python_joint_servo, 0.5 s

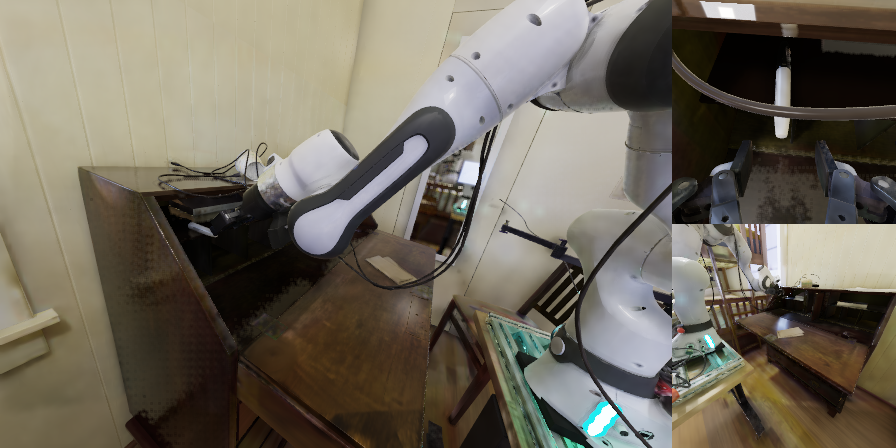R joints 31 34 -20 -110 8 191 8, 785 144 174, 76 3 -65, 5 -100 0, 55. Camera 391 488 385, 32 -89 -32, -91 -38 17
arm.servo_j([0.539, 0.587, -0.357, -1.924, 0.144, 3.341, 0.141])
arm.gripper.move(0.055)

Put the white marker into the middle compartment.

arm.servo_j([0.493, 0.652, -0.323, -1.838, 0.137, 3.324, 0.146])
arm.gripper.move(0.054)
